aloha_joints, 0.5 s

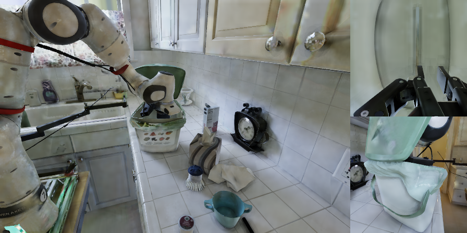R joints 22 21 6 -120 8 141 43, 510 294 59, -6 12 -99, 37 92 9, 25. Camera 333 -498 520, 28 88 -40, 95 -30 0
[0.386, 0.369, 0.098, -2.086, 0.138, 2.464, 0.745, 0.29]

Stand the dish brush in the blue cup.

[0.379, 0.253, 0.091, -2.102, 0.141, 2.363, 0.742, 0.29]
